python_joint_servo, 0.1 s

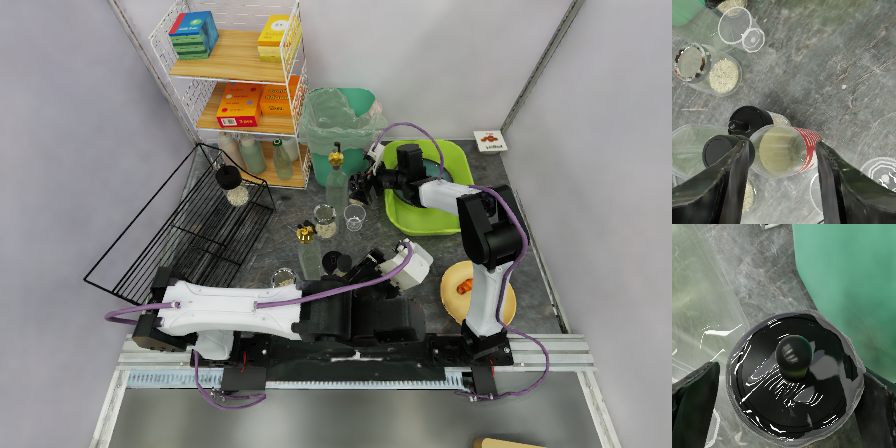R joints 17 120 75 12 -42 -22, 467 -33 95, 39 85 -36, 91 -42 -2, 76. L joints -93 92 92 -60 -55 -29, 114 -42 279, 80 -34 -49, -54 -76 -36, 39. Camera -114 17 859, 50 2 -86, 0 -100 -2
right.servo_j([0.304, 2.087, 1.313, 0.214, -0.741, -0.384])
right.gripper.move(0.076)
left.servo_j([-1.618, 1.602, 1.610, -1.050, -0.961, -0.508])
left.gripper.move(0.039)

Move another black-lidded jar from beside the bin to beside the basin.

right.servo_j([0.303, 2.089, 1.325, 0.222, -0.712, -0.362])
left.gripper.move(0.040)
